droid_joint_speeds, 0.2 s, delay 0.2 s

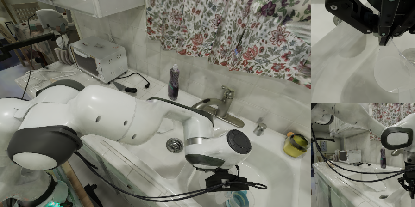R joints -42 38 0 -88 13 127 -97, 549 -455 -12, 14 12 -98, 72 -69 2, 4. Camera 187 -490 687, 51 50 -70, 70 -72 0

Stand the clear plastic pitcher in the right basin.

[0.01, 0.00, -0.01, 0.00, -0.01, -0.01, 0.01, 0.95]
